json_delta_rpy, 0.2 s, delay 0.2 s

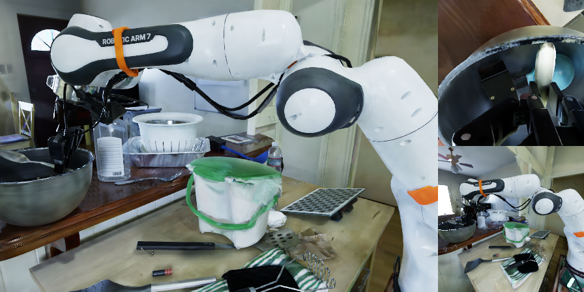R 706 394 281, 20 22 -96, -72 69 1, 18. Camera 7 617 518, 64 -72 -27, -74 -67 2

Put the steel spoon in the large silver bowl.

{"arm": {"position": {"x": -0.3, "y": -0.2, "z": -16.1}, "rotation": {"roll": -0.4, "pitch": 1.0, "yaw": 0.2}, "grip": 0.00}}
